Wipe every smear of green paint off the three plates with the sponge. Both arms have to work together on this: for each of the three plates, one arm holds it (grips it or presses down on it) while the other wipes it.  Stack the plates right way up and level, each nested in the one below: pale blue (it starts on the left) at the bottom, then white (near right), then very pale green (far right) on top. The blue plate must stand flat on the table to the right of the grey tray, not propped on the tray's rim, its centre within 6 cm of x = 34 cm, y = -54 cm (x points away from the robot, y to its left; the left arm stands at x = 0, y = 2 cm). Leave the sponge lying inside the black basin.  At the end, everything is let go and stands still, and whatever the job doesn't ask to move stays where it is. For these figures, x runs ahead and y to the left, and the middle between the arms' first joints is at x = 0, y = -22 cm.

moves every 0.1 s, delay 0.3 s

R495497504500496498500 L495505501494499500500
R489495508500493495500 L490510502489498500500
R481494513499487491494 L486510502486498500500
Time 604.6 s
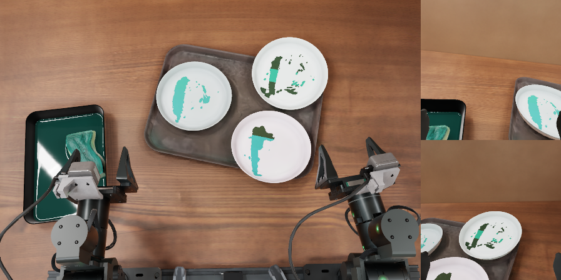C572 R562683309483506598598510517094 L445685308500511599599489502095

R475490515500482488494 L487499503488499501500
R470485516502479486493 L488496504488500502500
R467480516504477484500 L489498504487501503500
R466481515505476484494 L487499505487501503500
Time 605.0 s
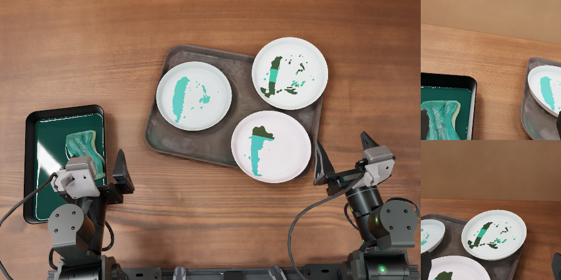C572 R559684312476509597597506523091 L440693308495529596599487509095

R465482514506475484495 L487498506488501504500
R464484512507474484494 L486498507488501504500
R464485511507474484500 L485498507488501504500
R464487510508474484494 L484498507487500504500
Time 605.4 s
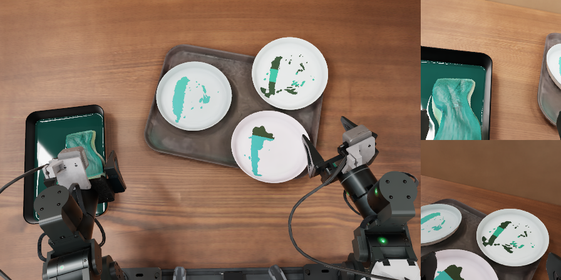C572 R551683318459517590590495542083 L435699308492548587598489515095

R464489510508474485495 L484498508487500504500
R465493509508474485494 L481498509488499504500
R466495508508474485500 L478498509488498505500
R467496506509474486494 L478499508488498505500
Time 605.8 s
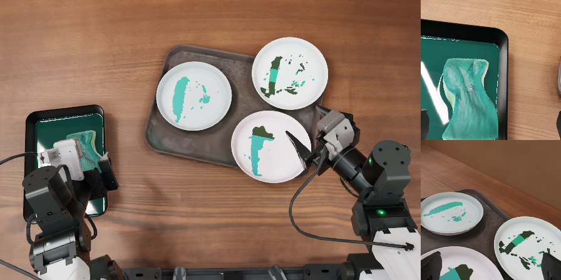C572 R541684322441525577576482563075 L432704308492566575598491518095

R467497506509474486495 L478497508489498506500
R468500506509474486494 L483493508495499506500
R468501506510474487500 L487490507499499506500
R468503506510474487494 L491488506502500505500
